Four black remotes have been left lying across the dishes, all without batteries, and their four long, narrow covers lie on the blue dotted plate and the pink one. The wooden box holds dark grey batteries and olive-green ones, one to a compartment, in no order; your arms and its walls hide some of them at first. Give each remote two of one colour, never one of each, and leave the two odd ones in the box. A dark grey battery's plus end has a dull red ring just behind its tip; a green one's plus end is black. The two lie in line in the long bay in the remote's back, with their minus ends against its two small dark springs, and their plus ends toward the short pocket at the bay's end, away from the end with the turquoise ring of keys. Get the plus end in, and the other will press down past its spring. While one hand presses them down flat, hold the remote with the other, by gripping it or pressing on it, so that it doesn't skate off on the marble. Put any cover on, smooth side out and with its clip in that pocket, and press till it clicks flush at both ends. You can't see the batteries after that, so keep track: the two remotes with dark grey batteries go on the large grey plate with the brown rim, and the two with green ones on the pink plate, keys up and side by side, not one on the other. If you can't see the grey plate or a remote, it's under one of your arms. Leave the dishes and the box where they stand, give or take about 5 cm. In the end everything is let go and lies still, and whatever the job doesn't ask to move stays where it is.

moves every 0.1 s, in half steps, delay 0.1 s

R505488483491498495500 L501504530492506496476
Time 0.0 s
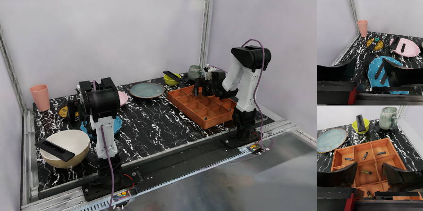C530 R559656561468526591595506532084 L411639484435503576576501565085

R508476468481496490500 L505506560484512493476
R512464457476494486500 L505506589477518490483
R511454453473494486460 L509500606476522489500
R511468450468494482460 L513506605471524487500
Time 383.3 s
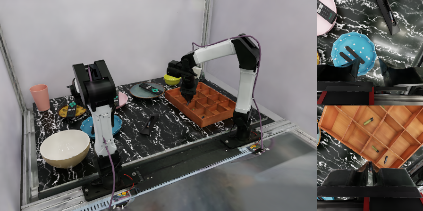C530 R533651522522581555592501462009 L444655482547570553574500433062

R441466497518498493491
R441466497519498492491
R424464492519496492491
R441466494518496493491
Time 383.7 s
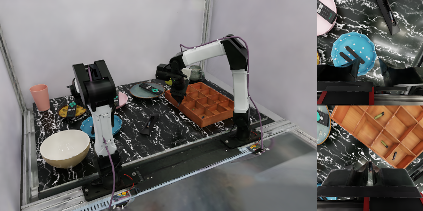C530 R521651520522578559593501464009 L444655482547570553574500433062

R442466493516496492491
R444464494518496491491
R426462491521494491491
R443468490518494491491
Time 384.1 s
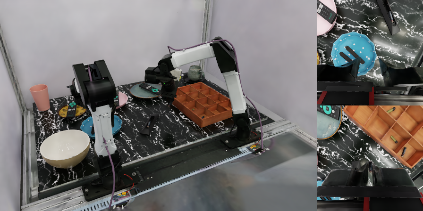C530 R511651519521576562594502466009 L444655482547570553574500433062

R449470488518494491491
R447466492517496489491
R428464491520494489491
R447466492518494491491
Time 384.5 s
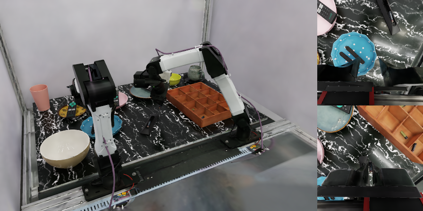C530 R497651517520573566595502468009 L444655482547570553574500433062

R475494492518494488491
R497506497517494486491
R494514502517494489491
R490520500516494492491
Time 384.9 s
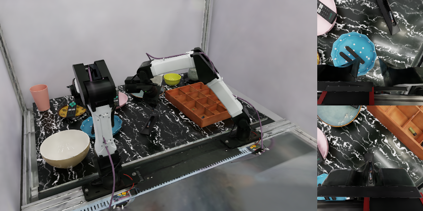C530 R494656515522570568595499470009 L444655482547570553574500433062

R487516500516492495491
R491510502515494496491
R495504504513494497491
R498502504512496496491
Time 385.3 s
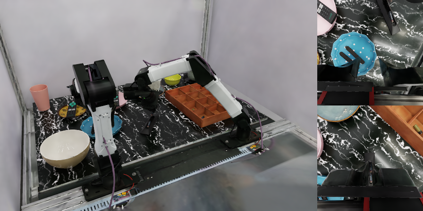C530 R493660515522568570596499471009 L444655482547570553574500433062

R501502504512496496491
R500496503512496496491
R503496503510496497491
R501496502510496497491
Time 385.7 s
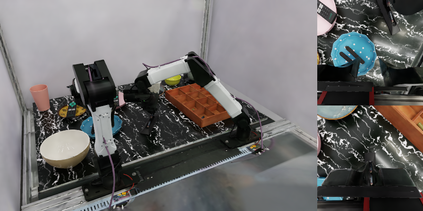C530 R493663515522568570596500470009 L444655482547570553574500433062

R501496502509496495491
R500488503510496497491
R500486503509496495491
R501482502509496495491
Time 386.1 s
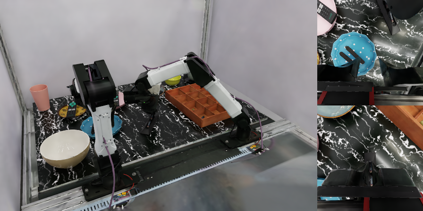C530 R493665515522568570596500470009 L444655482547570553574500433062

R504482502511496494491
R504482502511496494491
R504482502511496494491
R503482500509496495491
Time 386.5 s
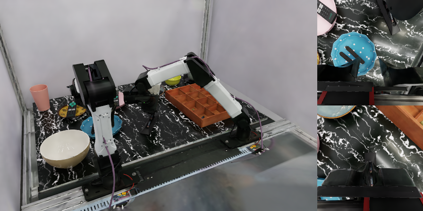C530 R493664515521566572596500471009 L444655482547570553574500433062

R506486501506496495491
R504488502
R504492502
R503494500
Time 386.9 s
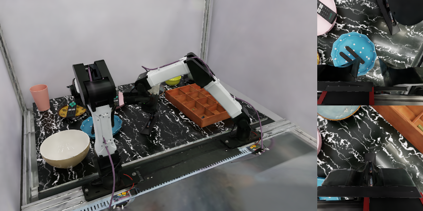C530 R493663515522564574596499472009 L444655482547570553574500433062

R500494500
R497496500
R497496500
R497496500
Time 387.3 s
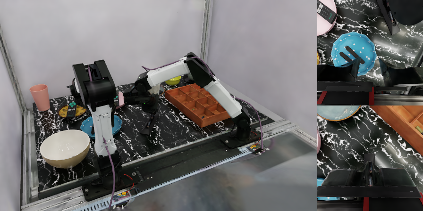C530 R493663515522564574596498473009 L444655482547570553574500433062

R497496500
R497496500
R497496500
R497496500
R497496500
R497496500
R495498497
R495500494
R493500495
R493500495
R493500495
R496502495
R496502495
R496502495
R497502497
hold
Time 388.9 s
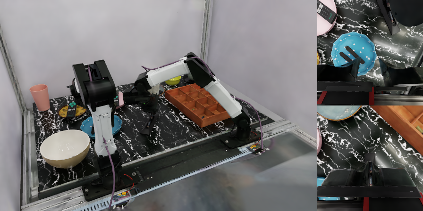C530 R493663515521564574596499473009 L444655482547570553574500433062

R502504499
R502504499
R502504499
R502504499
R502504499
R502504499
R502504499
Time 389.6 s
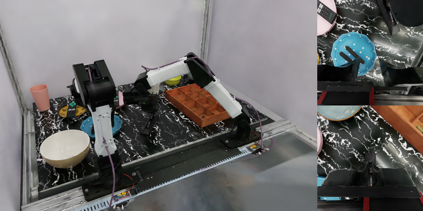C530 R492663515521564574596500473009 L444655482547570553574500433062

R501508502
R503510503
R503514503
R503518503
R503522503
R503526503
R503526500
R504524499
R505524493
R503524487
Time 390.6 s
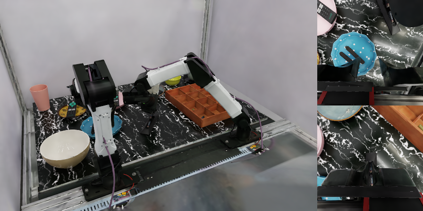C530 R492663515520564574596501473009 L444655482547570553574500433062

R503524487
R502522483
R502518483
R503514487
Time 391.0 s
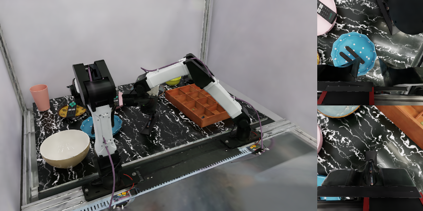C530 R491664513520564574596501473009 L444655482547570553574500433062

R504512492
R503508497
R503506500
R502506499
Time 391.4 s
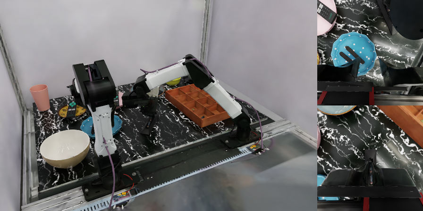C530 R492665512521564574596500473009 L444655482547570553574500433062

R502506499
R500506500
R501506502
R501504502
hold
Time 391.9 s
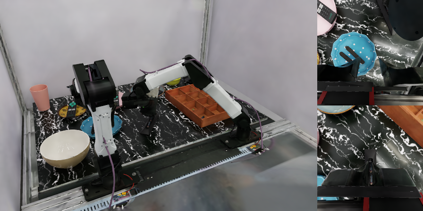C530 R492666512521564574596499473009 L444655482547570553574500433062

hold
R500500500500500500514
R501500502500500500511
R501500502500500500510
hold
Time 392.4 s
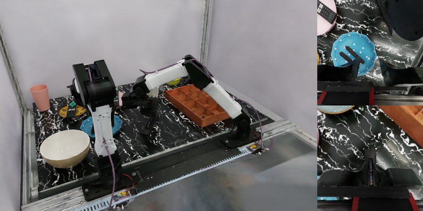C530 R492666512521564574596499473020 L444655482547570553574500433062

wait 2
R498484501498500504500
R496468501499500508500
R491448502501500514500
R488428502502500519500
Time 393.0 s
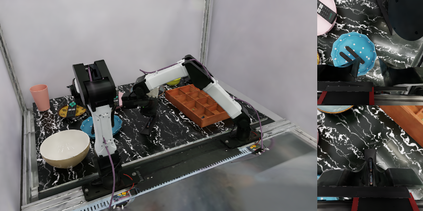C530 R492666512521565573596499473020 L444655482547570553574500433062

R492422506492500522485
R496420511481498521485
R500438510467498519491
R502462512459496516500
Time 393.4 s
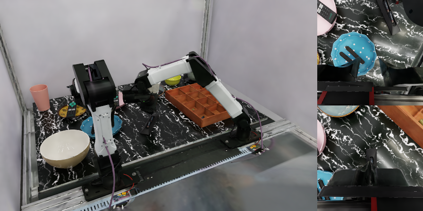C530 R491659512517570569596504472001 L444655482547570553574500433062

R498482507453496515500
R493492498449494516500
R488490492453492518500 L530496502505490496500
R482482491460492520500 L558492502508482494500
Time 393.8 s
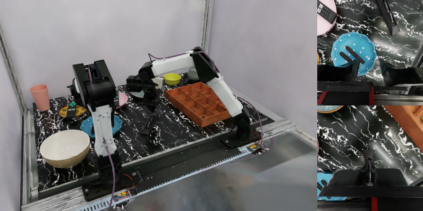C530 R494661514518585550595498470001 L444655482547570553575500434062

R480476491464492522500 L585490503514474491500
R477472490475492520500 L564482510515476496500
R475470495475494520500 L556480521517470496500
R475468497475494520500 L553486527518464493500
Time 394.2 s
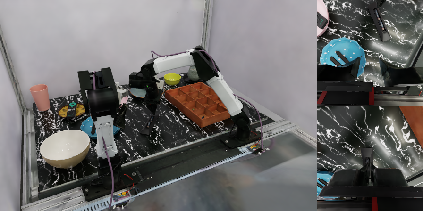C530 R494663513515592536596495472001 L458654480547566559579500438062

R476470499472496523500 L569494521516460492500
R483476501477496516500 L555488523516466492500
R487486497476496515500 L546480532521462494500
R485488494476494515500 L547480536522458492500
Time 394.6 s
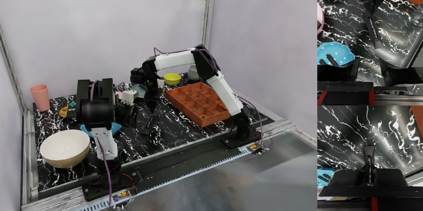C530 R493661513510596525596498472001 L470655480542562566584499446062

R487496493472494513500 L564486531524456491500
R489498496478496510500 L550482527522462492500
R489508499484496508500 L531496534525456490500
R492518496491496505500 L519508539527454489500
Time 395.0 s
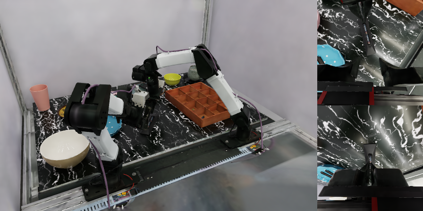C530 R492661512506599514596498473001 L482658480535558574590500457062

R492522496494496505500 L519522533527456489500
R493524498497496505500 L520518530524462491500
R494526499 L503504536525468490500
R496524501 L494490541526472491500
